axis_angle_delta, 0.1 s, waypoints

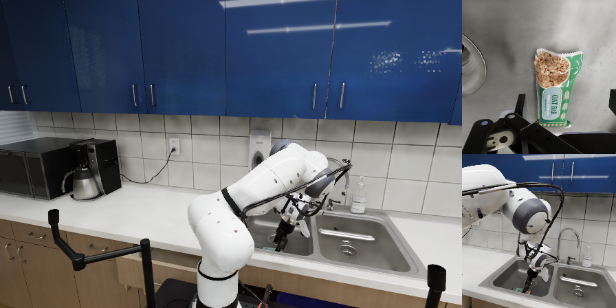R 576 -111 103, -9 35 -93, -98 -18 3, 87. Camera -513 -185 878, 93 27 -25, 27 -96 0

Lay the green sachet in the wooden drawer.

position: 0.5 0.3 -2.9; rotation: -0.40 -0.89 0.20 1.7
